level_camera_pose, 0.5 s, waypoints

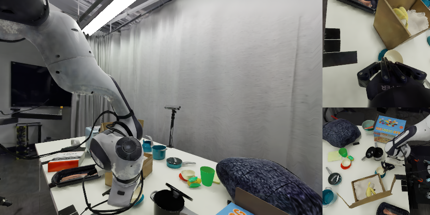R -132 401 533, -16 81 57, 76 -27 59, 6. Camera 444, 0 4 100, 100 -4 0
R467600383484581557576473559006

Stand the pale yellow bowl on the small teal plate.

R466601384484581556576474560024
